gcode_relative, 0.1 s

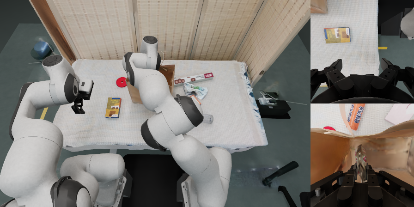R 588 106 208, 6 14 -99, -7 -99 -14, 17. L 306 378 319, 2 -1 -100, -100 -2 -2, 85. Camera -122 -13 1114, 50 3 -86, 8 -100 0

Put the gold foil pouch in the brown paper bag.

T1 G91 G1 X-1.7 Y-9.7 Z-10.4 A2.2 B-0.6 C0.0 S16.6
